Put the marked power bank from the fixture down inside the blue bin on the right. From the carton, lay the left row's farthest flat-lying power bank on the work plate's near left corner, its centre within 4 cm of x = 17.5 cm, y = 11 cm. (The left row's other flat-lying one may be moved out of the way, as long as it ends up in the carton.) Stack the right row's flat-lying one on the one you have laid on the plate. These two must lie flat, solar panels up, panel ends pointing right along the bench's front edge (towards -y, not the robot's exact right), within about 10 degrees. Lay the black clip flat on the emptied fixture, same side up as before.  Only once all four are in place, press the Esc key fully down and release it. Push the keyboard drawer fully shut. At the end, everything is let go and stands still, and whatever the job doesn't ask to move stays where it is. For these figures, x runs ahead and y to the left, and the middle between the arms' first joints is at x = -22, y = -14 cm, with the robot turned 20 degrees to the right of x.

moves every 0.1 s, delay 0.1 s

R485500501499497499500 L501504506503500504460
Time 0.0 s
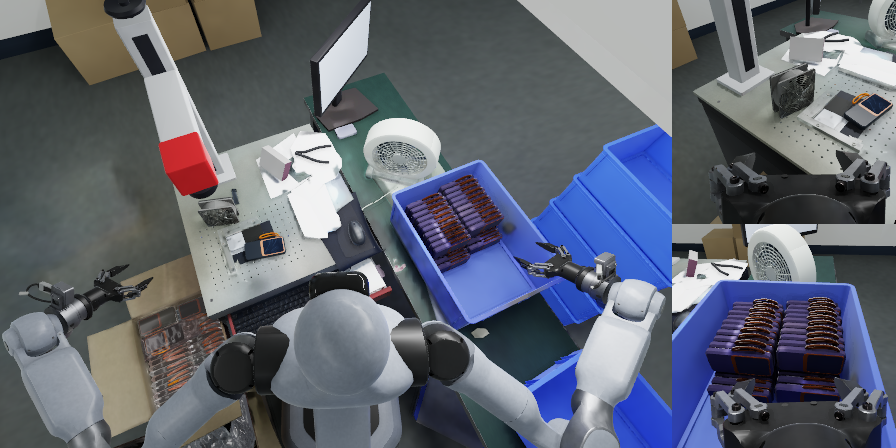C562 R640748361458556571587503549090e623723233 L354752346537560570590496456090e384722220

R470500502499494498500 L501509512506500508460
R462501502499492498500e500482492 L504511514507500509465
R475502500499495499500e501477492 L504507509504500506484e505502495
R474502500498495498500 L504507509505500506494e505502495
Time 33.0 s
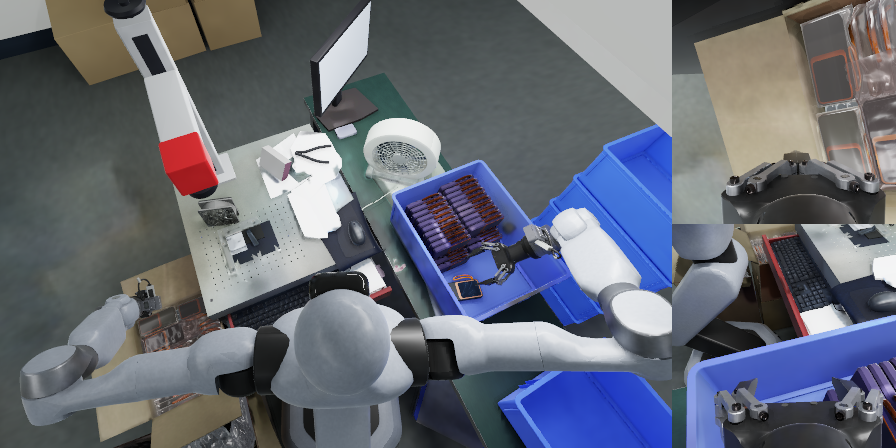C562 R596755345433574491489502599085e629656275 L328828344484592534522537410000e363689260

L484516487499495498500
L486518489499495497500
L485525491500492495500
L479531486499491496500
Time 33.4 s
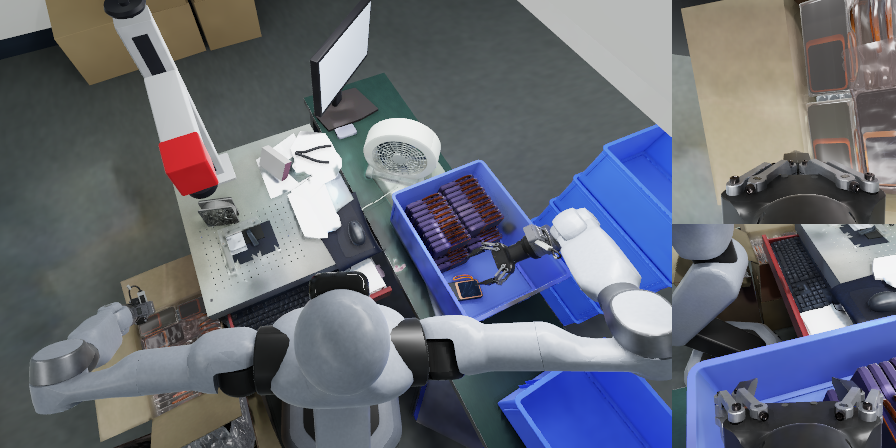C562 R596755345433574491489502599085e629656275 L321838339486593533535536413000e362694267

L483533492499495498500
L487532497
L493528501
L494516499
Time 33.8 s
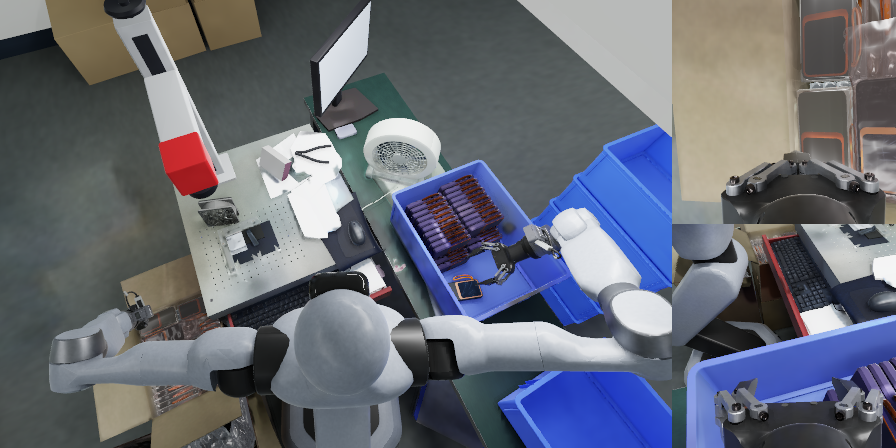C562 R596755345433574491489502599085e629656275 L316849338486594532539535415000e361701274

L497513500
L498514502
L500515503e502516504
L499512501e502513501
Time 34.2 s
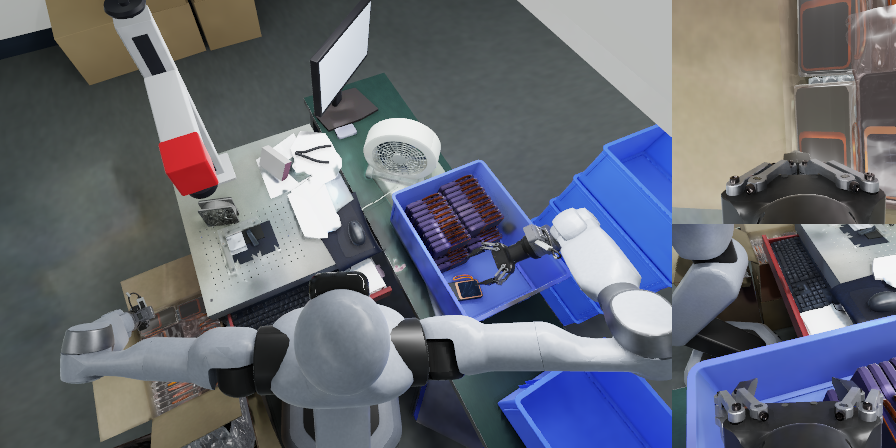C562 R596755345433574491489502599085e629656275 L315854339486594532539535415000e362707278

L499509501
L501508502
L501507502
L500506502
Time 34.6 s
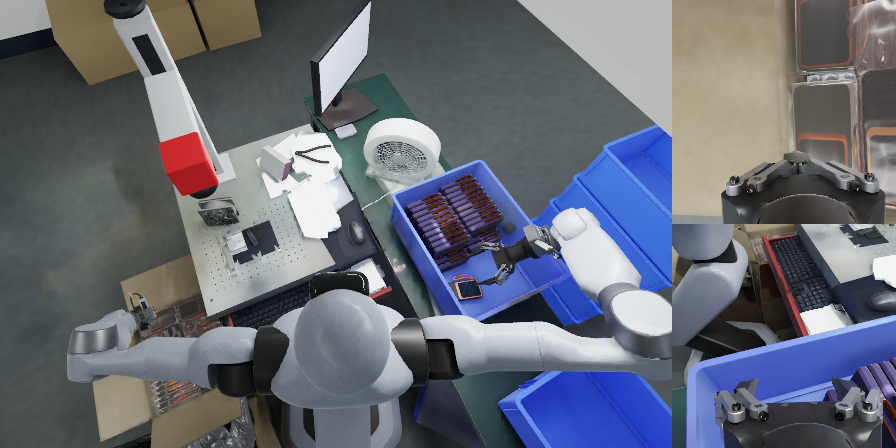C562 R596755345433574491489502599085e629656275 L314858339486594532539535415000e362711279

L500506502
L501506501
L501505500
L501503500
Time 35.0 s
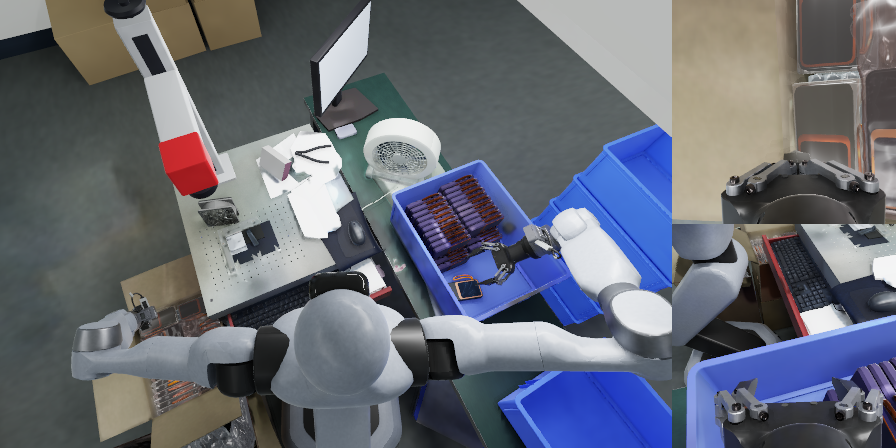C562 R596755345433574491489502599085e629656275 L314860340486594532539535415000e363713280

L501502499
L502502499
L502502499
hold
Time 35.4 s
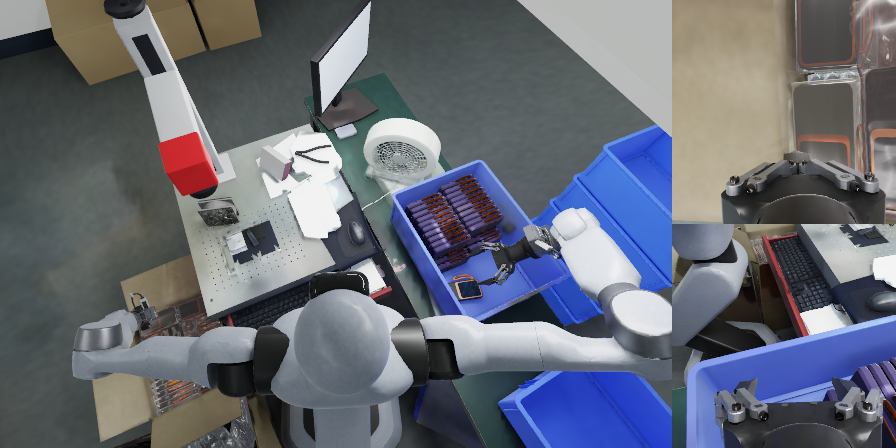C562 R596755345433574491489502599085e629656275 L314860340486594532539535415000e363713280

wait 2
L500500502
L499500505
L498500505
L498499506
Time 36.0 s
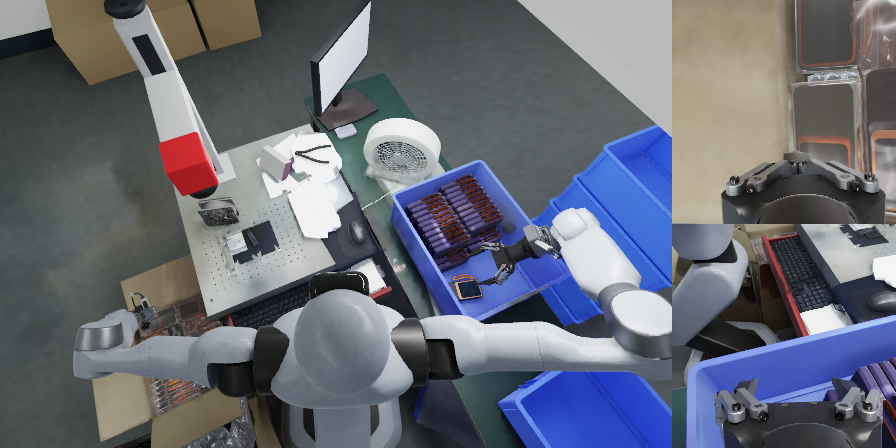C562 R596755345433574491489502599085e629656275 L314861340486594532539535415000e363714281

L498499506
L499499507
L499499507
L500500500
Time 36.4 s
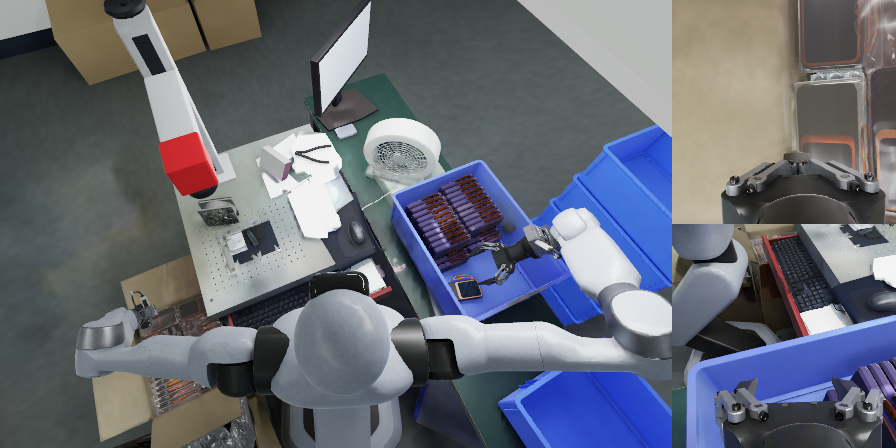C562 R596755345433574491489502599085e629656275 L313861341486594531539534414000e363715282

L500500500500500500500
hold
hold
L500505501
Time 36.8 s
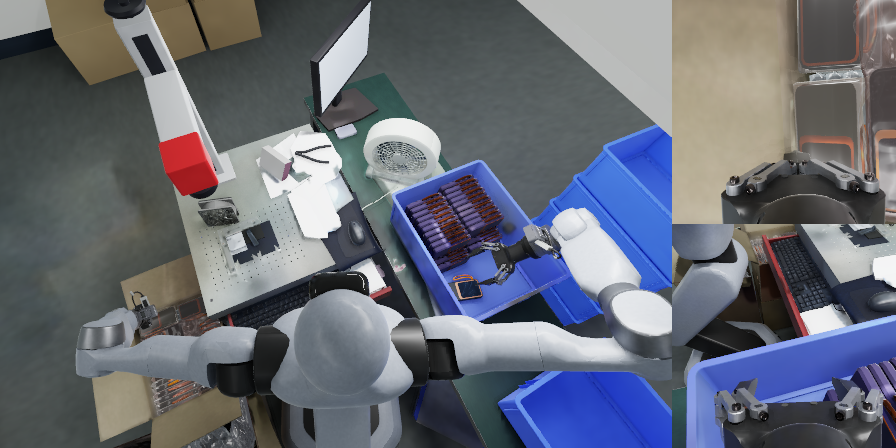C562 R596755345433574491489502599085e629656275 L313861341487594531539534414000e363715282

L500511501
L500514501
L499514500
L501509496
